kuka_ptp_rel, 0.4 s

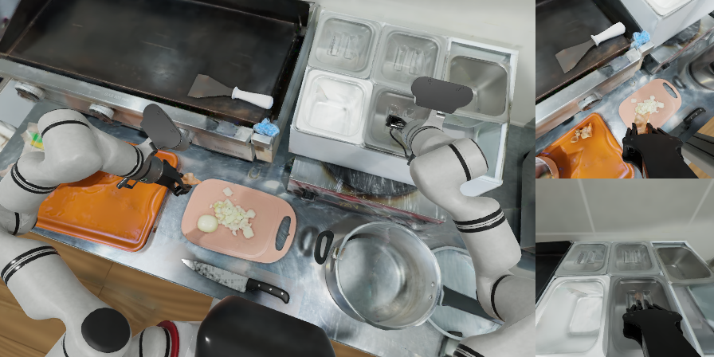R joints 81 73 -117 -64 -123 -75 223, 612 -168 295, 71 2 -70, 3 -100 0, 9. L joints -37 -49 82 104 83 106 -188, 317 292 239, 22 -12 -97, -57 -82 -3, 29. Camera 146 20 901, 34 11 -93, 31 -95 0

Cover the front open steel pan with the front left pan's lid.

R: PTP_REL {A1 -0.30, A2 0.21, A3 -0.14, A4 -0.30, A5 -0.29, A6 0.18, A7 0.34}
R: GRIP(0.0)
L: PTP_REL {A1 -2.30, A2 0.78, A3 1.85, A4 0.35, A5 -0.95, A6 -0.48, A7 -1.66}
L: GRIP(22.2)
